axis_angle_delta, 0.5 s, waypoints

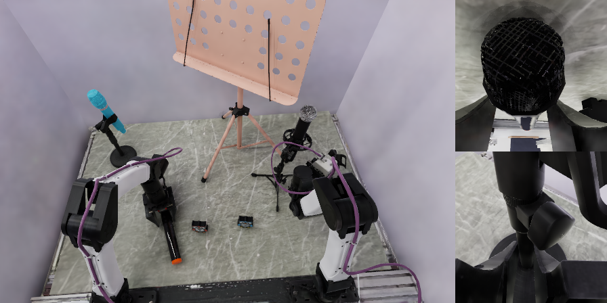R 397 -393 79, 65 -75 -12, -76 -65 -4, 16. L 260 196 24, -20 -7 -98, 28 -96 1, 53. Camera -84 -25 924, 57 -2 -82, -6 -100 -2

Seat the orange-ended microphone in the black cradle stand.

right position: 0.0 0.0 0.0; rotation: -0.71 -0.37 0.60 0.6; gripper: 0.0
left position: 0.9 0.0 -0.1; rotation: 0.39 -0.90 0.20 3.0; gripper: 1.4
